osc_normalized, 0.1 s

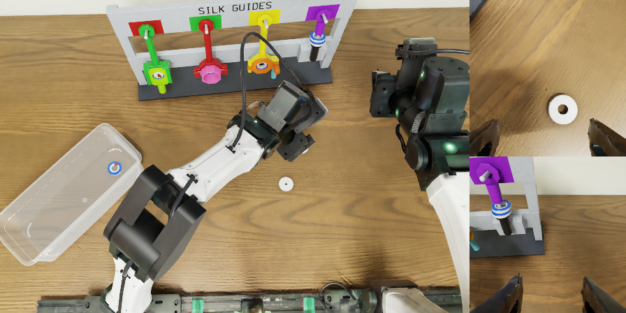R 403 -250 274, 82 0 -57, 0 -100 0, 40. L 374 -108 86, 34 -48 -81, -82 -57 -2, 57. Camera 43 39 904, 32 -1 -95, -2 -100 0

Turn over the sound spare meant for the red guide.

[0.000, 0.000, 0.000, 0.000, 0.000, 0.000, 0.15, 0.003, -0.008, -0.053, 0.000, -0.001, -0.008, -0.22]
